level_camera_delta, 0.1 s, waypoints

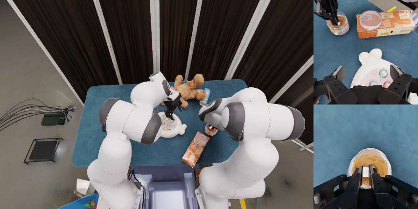R 358 1046 522, -7 99 7, 68 10 -73, 11. L 112 956 564, 44 82 -36, -63 0 -77, 85. Camera 1102, -2 83 56, 100 3 0

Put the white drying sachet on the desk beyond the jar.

R500467500500499500489 L499500500500500500501
